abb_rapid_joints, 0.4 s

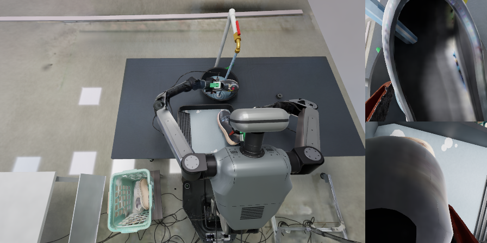R joints 22 144 -39 -14 -69 -83, 228 -54 142, -21 41 -89, -9 90 43, 10. L joints -29 154 -95 -4 33 57, 565 19 173, 26 -73 -63, -88 9 -46, 73. Camera -67 288 1166, 36 -2 -93, -6 -100 0
T_ROB_R: MoveAbsJ [22.0,143.7,-38.9,-14.2,-69.0,-83.5], vmax, fine, tool0;
T_ROB_R: g_MoveTo 9.8;
T_ROB_L: MoveAbsJ [-28.5,153.7,-95.2,-3.6,33.1,56.8], vmax, fine, tool0;
T_ROB_L: g_MoveTo 72.7;

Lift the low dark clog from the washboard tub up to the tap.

T_ROB_R: g_MoveTo 0.0;
T_ROB_L: MoveAbsJ [-29.9,159.1,-99.4,-1.2,32.1,56.2], vmax, fine, tool0;
T_ROB_L: g_MoveTo 32.1;
